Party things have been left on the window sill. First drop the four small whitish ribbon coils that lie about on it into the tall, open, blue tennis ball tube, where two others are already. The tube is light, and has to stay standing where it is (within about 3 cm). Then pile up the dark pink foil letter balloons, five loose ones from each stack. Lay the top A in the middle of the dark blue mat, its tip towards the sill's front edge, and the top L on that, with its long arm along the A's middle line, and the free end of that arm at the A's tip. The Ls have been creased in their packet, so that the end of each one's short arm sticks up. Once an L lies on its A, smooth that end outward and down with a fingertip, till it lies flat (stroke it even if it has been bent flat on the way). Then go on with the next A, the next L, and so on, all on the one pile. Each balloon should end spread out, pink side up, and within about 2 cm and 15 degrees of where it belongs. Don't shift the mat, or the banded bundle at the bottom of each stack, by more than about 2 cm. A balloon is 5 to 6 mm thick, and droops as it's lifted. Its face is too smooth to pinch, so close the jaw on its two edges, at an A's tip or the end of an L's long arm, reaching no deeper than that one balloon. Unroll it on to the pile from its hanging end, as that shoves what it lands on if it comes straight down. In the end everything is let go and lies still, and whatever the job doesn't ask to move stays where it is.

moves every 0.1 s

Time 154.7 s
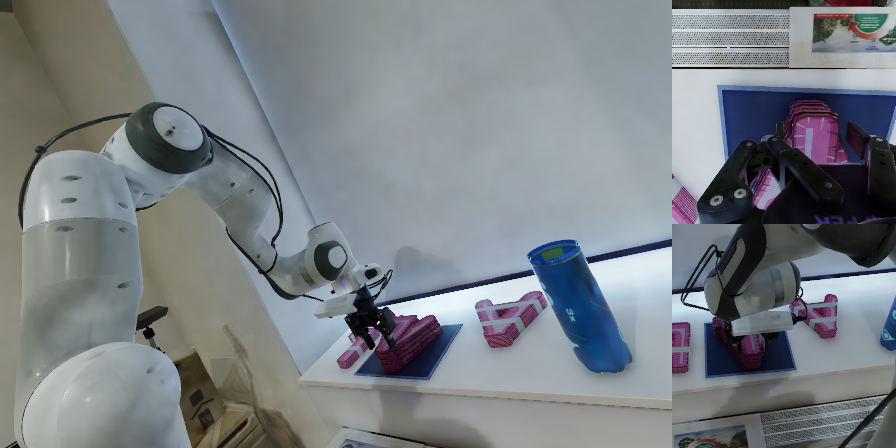C501 R491590448500600500428500569067e447448372

R501484502
R507479511500500500460
R512481519500500500460
R519486534500500501460
R524488542500500501460
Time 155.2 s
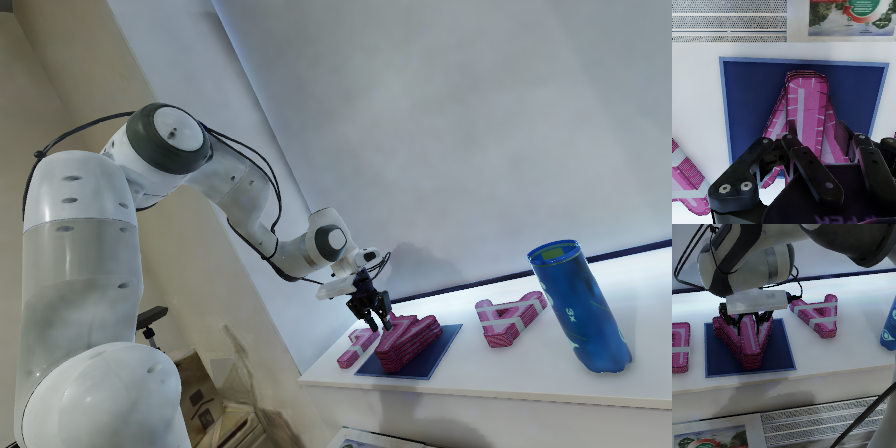C501 R497581458500600500428500569040e448449373

R526492547500500501460
R524496546500500501466
R518503542500500501475
R514506538499500500485
R505509525499500500494
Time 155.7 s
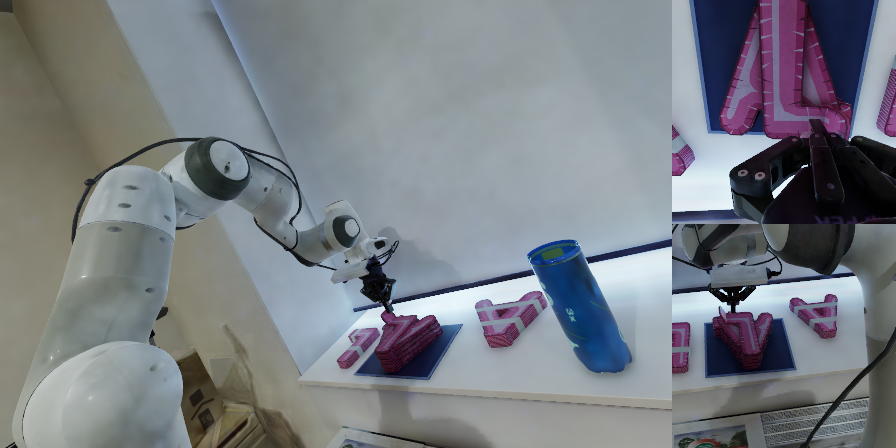C501 R507582479500600500428500569001e454462385

R498509516
R493510509
R492511510
R492514510
R493513509
